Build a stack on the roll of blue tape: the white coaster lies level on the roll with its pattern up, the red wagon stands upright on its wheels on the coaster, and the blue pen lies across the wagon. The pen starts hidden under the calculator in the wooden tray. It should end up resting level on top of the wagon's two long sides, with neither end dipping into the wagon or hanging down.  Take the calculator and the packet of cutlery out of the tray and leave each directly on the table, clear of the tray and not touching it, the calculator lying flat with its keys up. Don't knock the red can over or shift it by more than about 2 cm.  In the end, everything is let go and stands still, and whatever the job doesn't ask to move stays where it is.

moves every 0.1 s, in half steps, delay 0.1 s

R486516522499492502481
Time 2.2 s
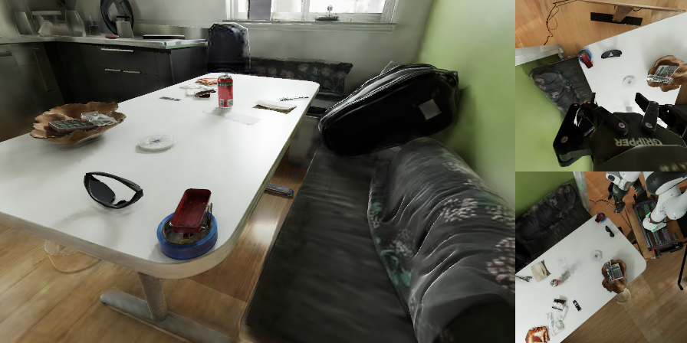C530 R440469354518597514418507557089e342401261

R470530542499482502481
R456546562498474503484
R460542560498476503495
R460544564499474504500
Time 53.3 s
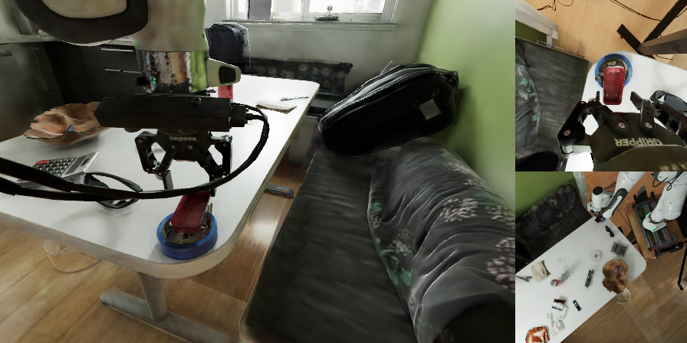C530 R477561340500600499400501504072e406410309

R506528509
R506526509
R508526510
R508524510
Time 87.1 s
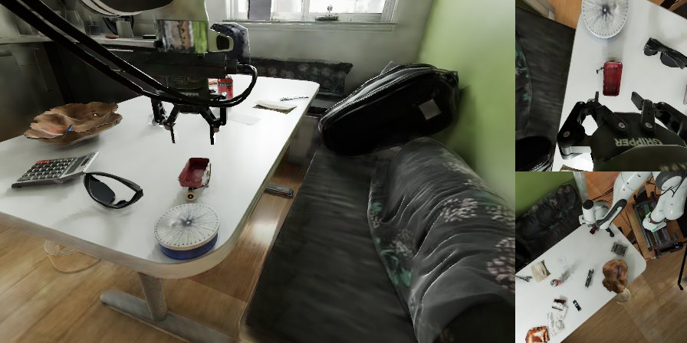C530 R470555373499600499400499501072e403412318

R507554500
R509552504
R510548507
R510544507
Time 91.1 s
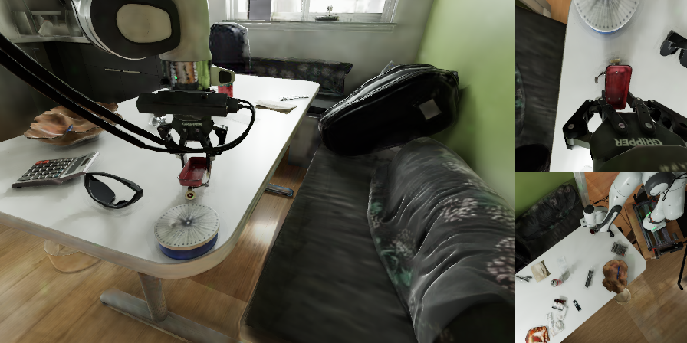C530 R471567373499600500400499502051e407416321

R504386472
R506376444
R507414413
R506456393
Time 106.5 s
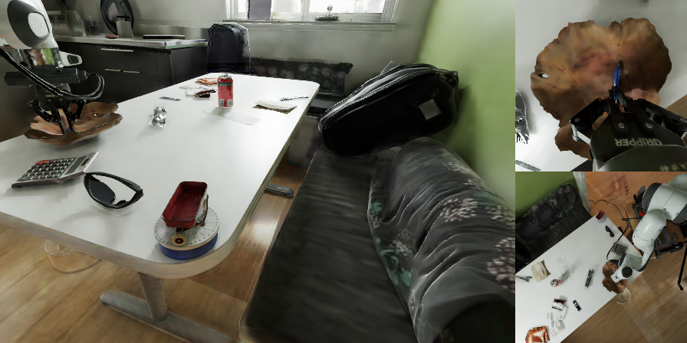C530 R364570427500600500409500458011e377423346

R501498498500500500489
R501498498500500500490
R501498498500500500490
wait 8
R501452498500504500490
R501404498500508500490
R508368488500524500490
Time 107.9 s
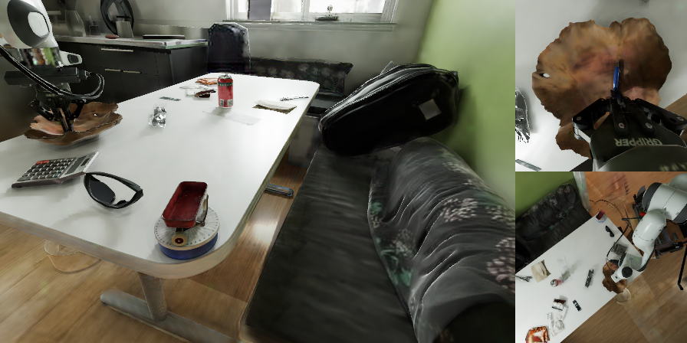C530 R364568429500600502409501459010e377420343

R515346469497540501490
R539360437494550501490
R561382411494554501490
R572424399493550503490
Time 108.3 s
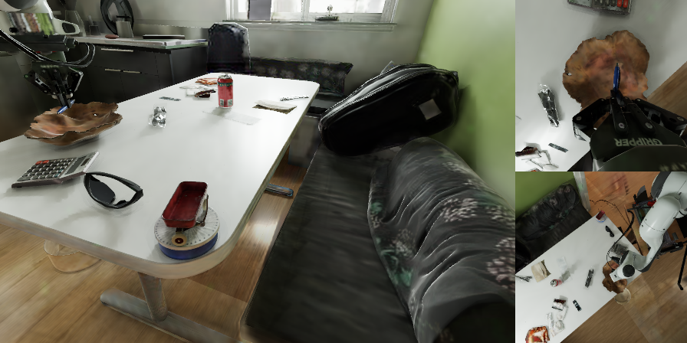C530 R370548428501600503402502478010e375411333

R576458397493546503490
R570480402493540503490
R564492408493540503490
R562494414496540502490
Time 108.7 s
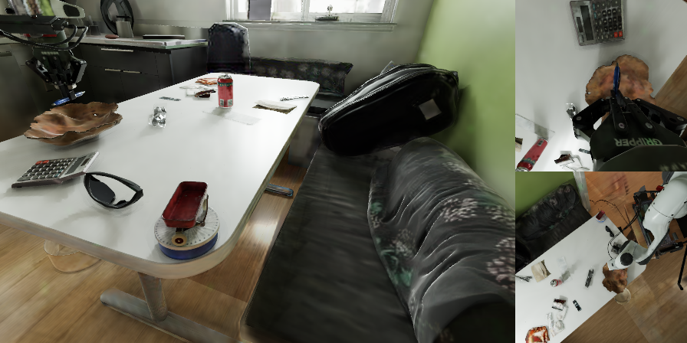C530 R382543415502600501400502500010e375404323

R559492422498538503490
R561490425501538503490
R562490428502538504490
R561490430502538504490
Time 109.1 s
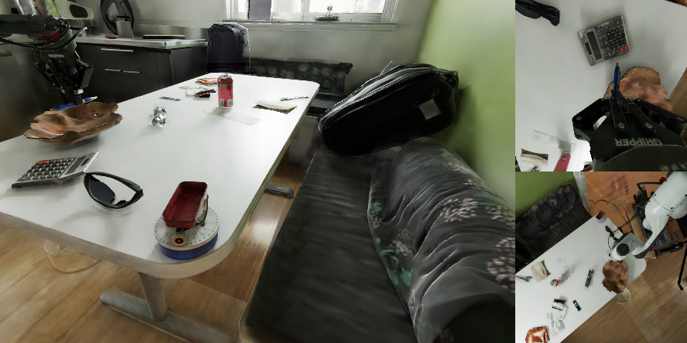C530 R395543404501600499402501521010e375401317

R562492428503538502490
R562492428503540502490
R560492432502538501490
R560490432501538503490
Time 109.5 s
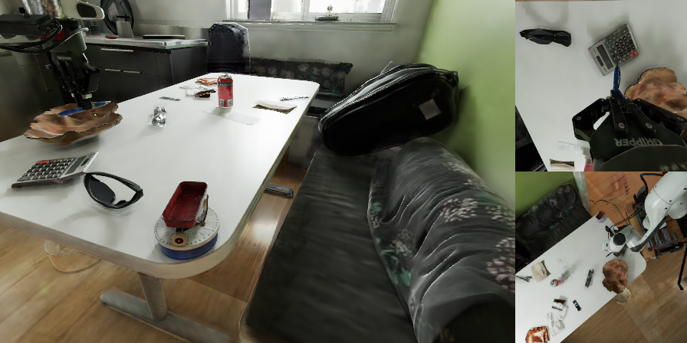C530 R406543395501600499408502538010e375399313

R560490432503540502490
R557492435503538502490
R560492434503538502490
R560492434503538502490
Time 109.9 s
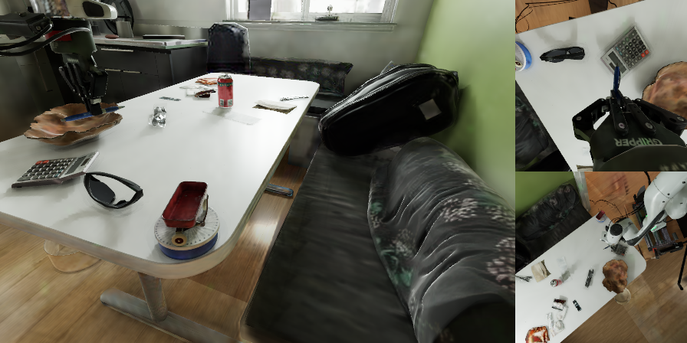C530 R416542386501600499415502553010e376398309

R559492436503538502490
R561492437503540502490
R562494435503540502490
R560494439503538502490
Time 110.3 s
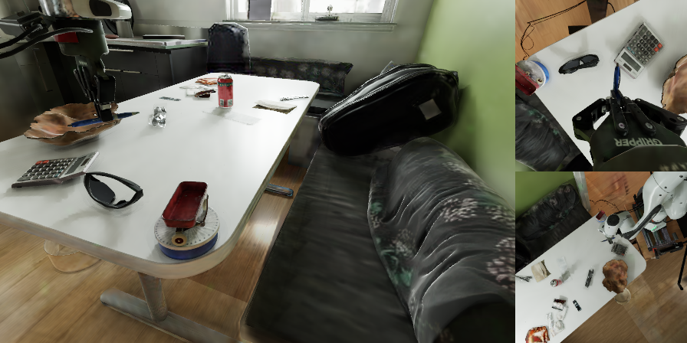C530 R427542377501600499427502568010e377398306

R560494439503538502490
R561494440503538502490
R560494442503538502490
R561494440503538502490
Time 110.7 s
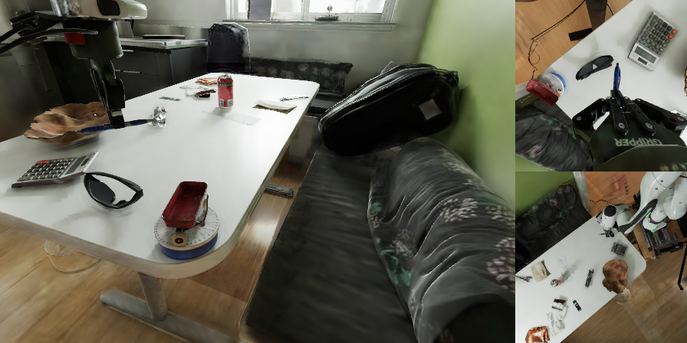C530 R438542367501600499441502580010e379397304

R563494441503540502490
R561494444503538502490
R563494445502538504490
R566494448502538504490
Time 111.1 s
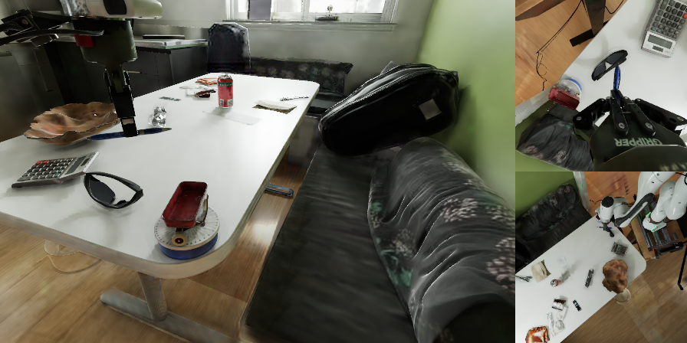C530 R448541357502600499457501590010e381397302

R568496452502538504490
R571498451502538504490
R572502449501540506490
R571504451501538506490
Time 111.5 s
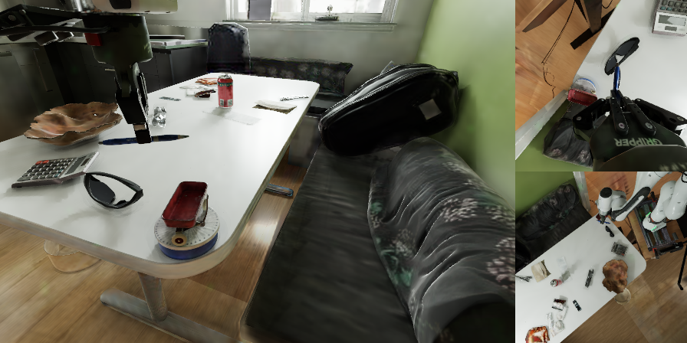C530 R459540348503600500474500597010e383398300

R573514452500538507490
R574520450500538507490
R571524454500538507490
R550522471500528507490
